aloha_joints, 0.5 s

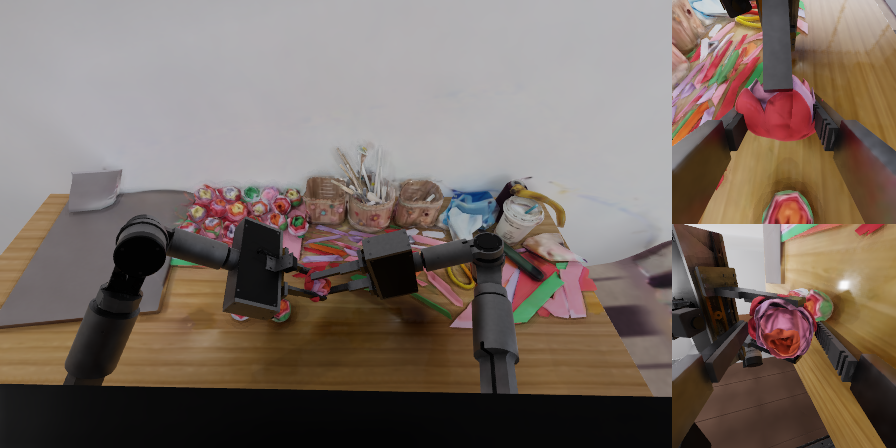R joints 124 -113 -59 -62 37 109 -10, 447 24 110, -12 95 -27, 3 -27 -96, 57. L joints -99 -97 123 -119 -37 91 38, 445 32 104, 9 -78 -62, -100 -9 -3, 39. Torso joints 543. Base. Head 0 50. Camera 143 0 653, 64 0 -77, 2 -100 1
[-1.736, -1.692, 2.142, -2.072, -0.639, 1.596, 0.667, 0.42, 2.166, -1.966, -1.029, -1.082, 0.648, 1.896, -0.181, 0.62, 0.543, 0.000, 0.000, 0.000, 0.000, 0.871]

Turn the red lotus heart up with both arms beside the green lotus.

[-1.736, -1.692, 2.142, -2.072, -0.639, 1.596, 0.667, 0.39, 2.159, -1.975, -1.036, -1.074, 0.644, 1.878, -0.192, 0.56, 0.543, 0.000, 0.000, 0.001, 0.000, 0.868]
